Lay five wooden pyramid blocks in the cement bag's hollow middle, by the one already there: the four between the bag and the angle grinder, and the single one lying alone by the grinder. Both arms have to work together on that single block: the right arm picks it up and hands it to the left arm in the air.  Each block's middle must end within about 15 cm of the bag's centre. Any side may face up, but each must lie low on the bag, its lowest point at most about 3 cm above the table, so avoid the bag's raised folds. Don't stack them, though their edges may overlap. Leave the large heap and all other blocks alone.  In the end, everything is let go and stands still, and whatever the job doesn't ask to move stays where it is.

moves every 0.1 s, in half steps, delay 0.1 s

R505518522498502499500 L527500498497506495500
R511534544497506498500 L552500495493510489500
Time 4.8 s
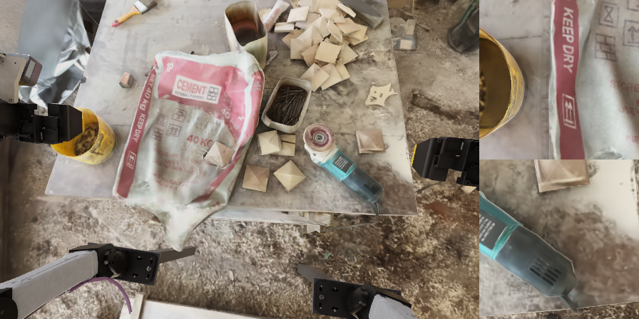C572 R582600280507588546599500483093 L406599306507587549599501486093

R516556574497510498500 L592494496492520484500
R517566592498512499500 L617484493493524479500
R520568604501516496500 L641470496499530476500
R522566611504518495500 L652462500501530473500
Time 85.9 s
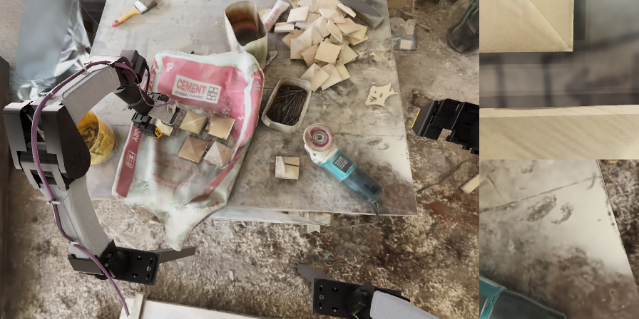C572 R590605295517588545593500463093 L431675336527596489466499406070

L506478492
L504482495
L504488495
L502490497
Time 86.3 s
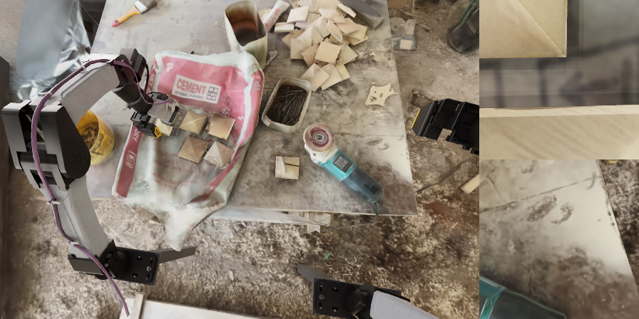C572 R590605295517588545593500463093 L431674335528595487466497406070

L503492500
L503492502
L502492504
L502492504
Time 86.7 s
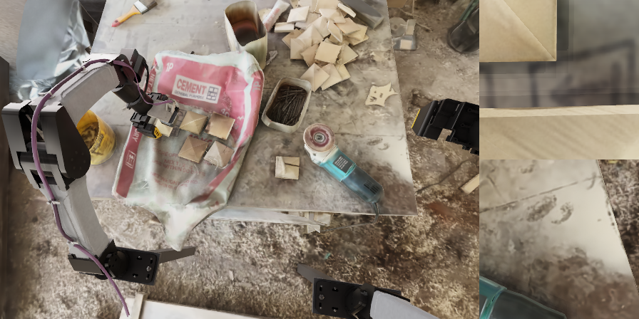C572 R590605295517588545593500463093 L432673335528595486466497406070

L502494504
L502494504
L500494503
L500494503
L500494503
L500494503
L500494503
L500494503
L500494503
L500496503
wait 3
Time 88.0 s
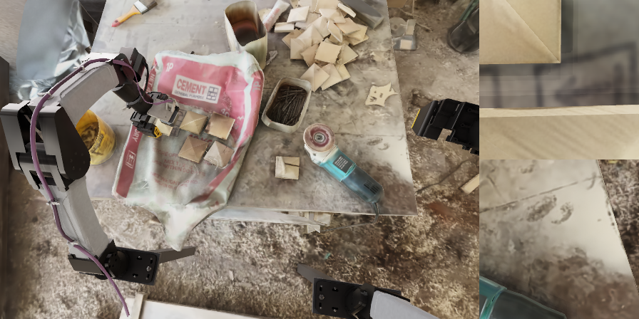C572 R590605295517588545593500463093 L432673335528595487465497406070

hold
L499502502500500500514
L499502502500500500511
L499502502500500500509
hold
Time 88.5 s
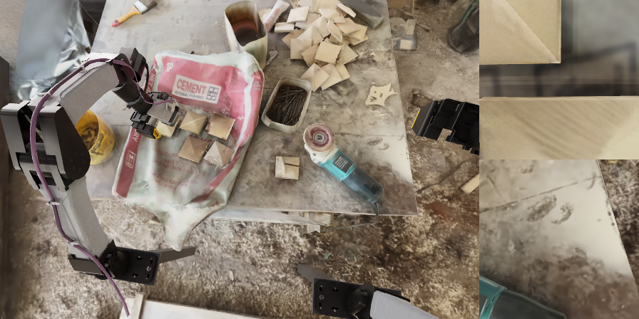C572 R590605295517588545593500463093 L432673335528595487465497406081

hold
hold
L499466507511500499500
L500430516521500499500
L523398513531498494500
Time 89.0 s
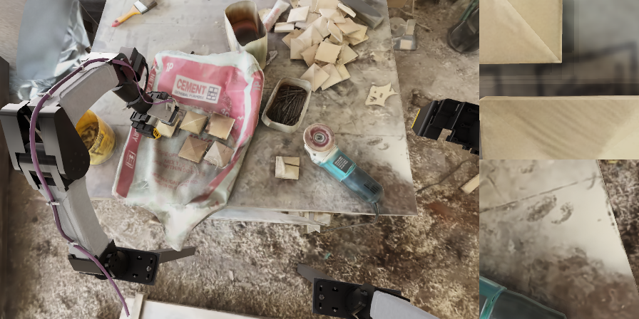C572 R590605295517588545593500463093 L432670336528595490465500406081

L545384507537496488500
L587420474524492483513
L619464446509488479513
L637508430493484477507
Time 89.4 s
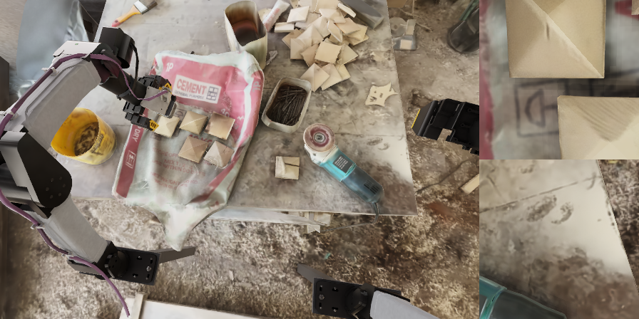C572 R590605295517588545593500463093 L443651333534594506465519408092

L641524431489480476500
L639522436487476474500
L638514441491474473500
L639506444492472471500
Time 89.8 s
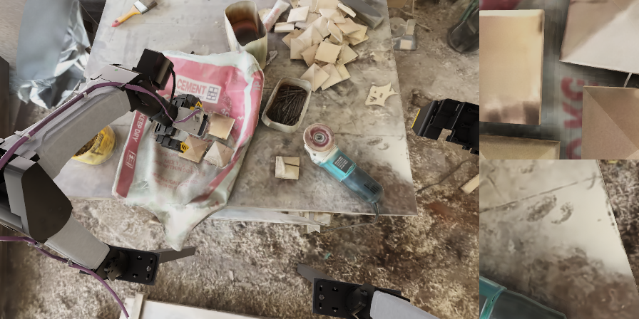C572 R590605295517588545593500463093 L465654317542591499469513406092

L641506443491472470500
L643504445489472471500
L646504444488472470500
L644516450488472473500
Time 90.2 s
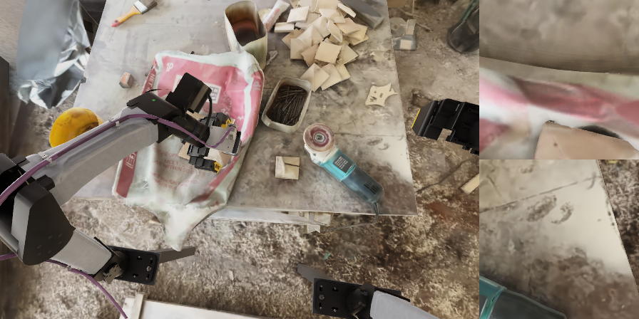C572 R590605295517588545593500463093 L487656304550586496477510403092

L640528458490470477500
L626526467489472479500
L609534471489472481500
L570542486487476490500
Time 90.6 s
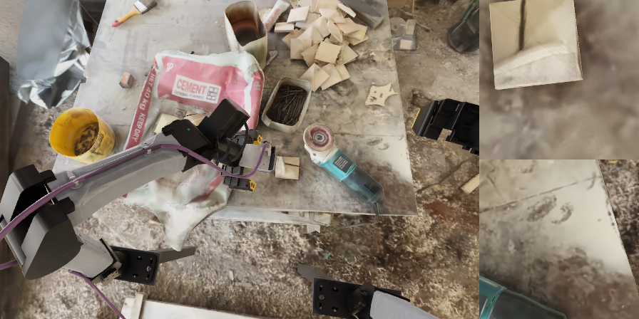C572 R590605295517588545593500463093 L508655292560580495483506402092

L542544498491478495500
L521540512494482498500
L512540517497486500500
L509540515499490502500
